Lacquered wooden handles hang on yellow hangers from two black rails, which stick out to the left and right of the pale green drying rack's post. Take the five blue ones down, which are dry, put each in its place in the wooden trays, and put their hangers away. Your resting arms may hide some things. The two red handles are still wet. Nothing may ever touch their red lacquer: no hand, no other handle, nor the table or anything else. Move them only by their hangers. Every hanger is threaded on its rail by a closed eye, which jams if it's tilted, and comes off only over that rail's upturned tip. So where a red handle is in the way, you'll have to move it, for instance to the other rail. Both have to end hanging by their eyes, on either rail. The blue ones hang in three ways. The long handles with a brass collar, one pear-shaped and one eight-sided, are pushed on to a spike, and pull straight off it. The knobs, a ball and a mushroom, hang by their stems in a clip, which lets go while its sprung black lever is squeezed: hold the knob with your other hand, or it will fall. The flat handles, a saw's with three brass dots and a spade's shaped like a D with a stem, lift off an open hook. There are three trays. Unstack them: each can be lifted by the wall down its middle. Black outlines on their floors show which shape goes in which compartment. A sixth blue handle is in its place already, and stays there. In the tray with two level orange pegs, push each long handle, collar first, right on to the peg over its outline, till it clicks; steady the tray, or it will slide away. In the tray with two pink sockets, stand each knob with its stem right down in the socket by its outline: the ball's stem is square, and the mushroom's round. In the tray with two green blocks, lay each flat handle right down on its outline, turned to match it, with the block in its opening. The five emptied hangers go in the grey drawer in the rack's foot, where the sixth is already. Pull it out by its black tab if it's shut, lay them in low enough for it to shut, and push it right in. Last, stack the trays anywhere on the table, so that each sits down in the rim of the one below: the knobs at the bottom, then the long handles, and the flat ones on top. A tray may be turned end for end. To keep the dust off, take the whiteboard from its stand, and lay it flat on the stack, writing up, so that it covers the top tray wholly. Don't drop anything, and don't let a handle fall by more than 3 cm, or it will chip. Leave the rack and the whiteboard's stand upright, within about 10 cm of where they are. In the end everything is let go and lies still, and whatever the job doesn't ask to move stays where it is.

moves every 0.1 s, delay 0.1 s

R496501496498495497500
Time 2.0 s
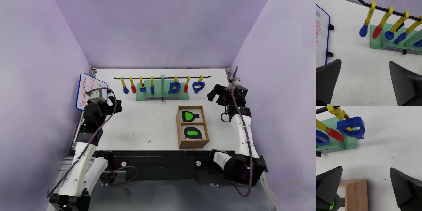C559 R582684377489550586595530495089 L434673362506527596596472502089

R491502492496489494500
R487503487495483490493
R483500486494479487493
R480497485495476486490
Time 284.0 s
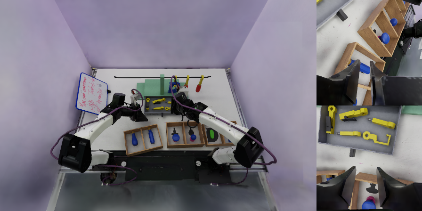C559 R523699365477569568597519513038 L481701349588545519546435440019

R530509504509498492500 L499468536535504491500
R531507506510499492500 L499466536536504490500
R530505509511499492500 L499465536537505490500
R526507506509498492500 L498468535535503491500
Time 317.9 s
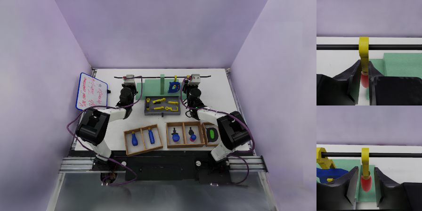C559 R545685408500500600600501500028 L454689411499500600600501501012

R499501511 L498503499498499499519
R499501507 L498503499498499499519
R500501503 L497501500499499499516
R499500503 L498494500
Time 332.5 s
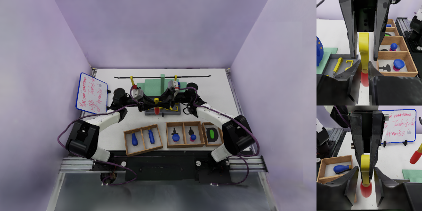C559 R494674359400502497497500600029 L496679360600499504504500400012

L497502501
L497502500
L498502500
R515497500 L498502499
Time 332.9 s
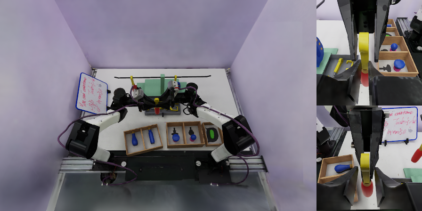C559 R494675359400503497497502600030 L496679360600499504504501400012

R530496501 L498502499
R529496501 L498502499
R533502505502507500500 L488502505500494501490
R531510507500512499500 L478503510500488502490
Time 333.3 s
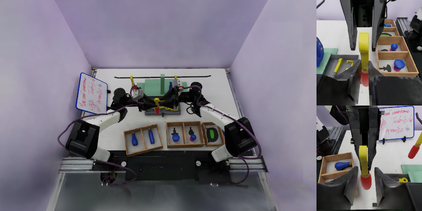C559 R500674361400502499499502600030 L496679360600499504504501400012

R526518512499519498500 L466504516501481503490
R521518520499525498500 L459504518502477503490
R514518525499528498500 L457506521502475504490
R512520528499530498500 L456509523501473504490
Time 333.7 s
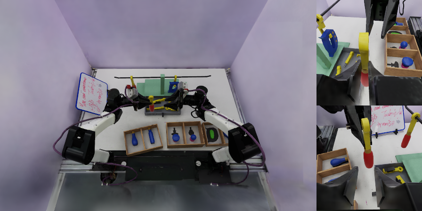C559 R506678361401504510510504599030 L488678363598500517517503402012

R511519530500532498500 L456512523501473504490
R511517530501532498500 L456513523501472504490
R512512531502533498500 L455512524501472504490
R514509532503533499500 L455510524501472504490
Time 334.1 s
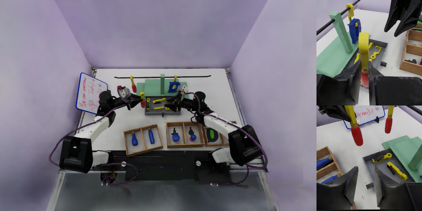C559 R509687367408511538539508592030 L473678371590503545544508411012

R515508533503534499505 L454509524502472504490
R516508532503534500505 L453509524502472504490
R517509532503535500500 L453509523502472504490
R518511533502535500500 L452508523502472504490
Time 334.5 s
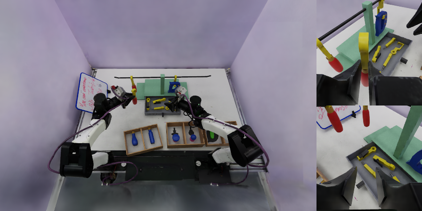C559 R510692374422515561562505578034 L460679377575504566565512425012

R518514533501535500500 L452508523503472504490
R519514532501535501500 L451506523503472504490
R520511531502535501500 L450506523504471504490
R519507531503535502500 L449504523505471504490
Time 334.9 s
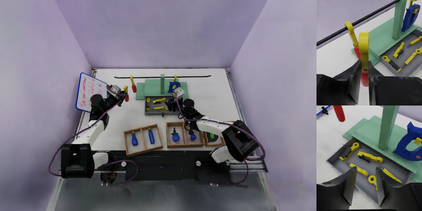C559 R513700380443521580582503558034 L447681384556506583582516444012

R519503532504535502500 L449504523505471504490
R517498534505536503500 L448503524506471504490
R517496534506536503500 L448500524507470504490
R518498533506536503500 L447497524508470505490
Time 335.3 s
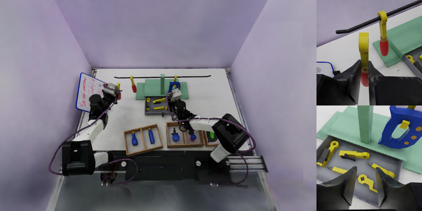C559 R516707385466526590593498536034 L436683389535507593591519464012

R516498536506529504500 L450494529508472505490
R514498538505523504500 L454491533509475504490
R512495534505516505500 L462485532510480504490
R510491525505511505500 L475479533511486503490
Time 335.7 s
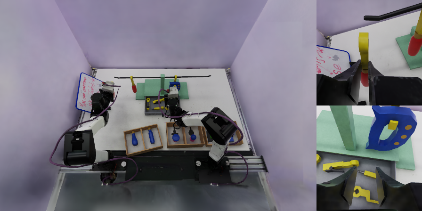C559 R517711395491525596599496511034 L422690398509510599596524489012

R510491516505508505500 L485476530512491502490
R507490510505506504500 L492476529511494502490
R504491509505505504500 L497480525510496501490
R504491509505505504500 L500481520509497501490
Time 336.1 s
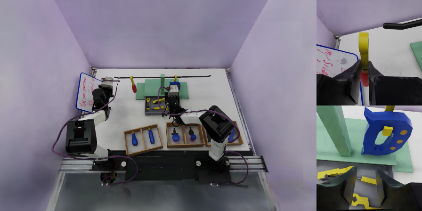C559 R519711398495525597600496506034 L417691406500508600597526498012

R504491509504505504500 L503481514509498501490
R503490508504504504500 L508481510509499501490
R503491506503503503500 L511481507509500501490
R502495503502502502500 L512482507509500501490
